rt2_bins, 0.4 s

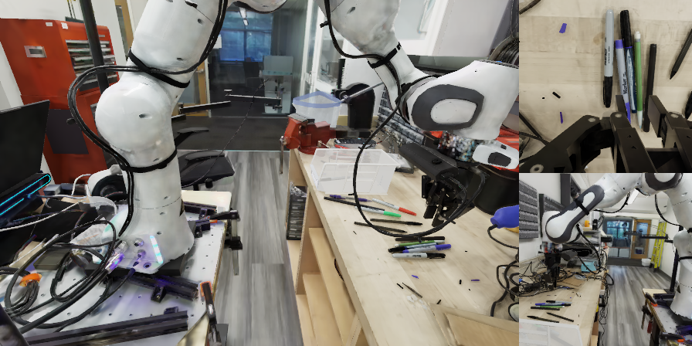R 652 -3 105, 1 2 -100, -2 100 2, 27. Camera 209 -485 469, 3 89 -45, 100 -2 2

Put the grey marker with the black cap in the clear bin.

0 136 118 122 128 129 126 177
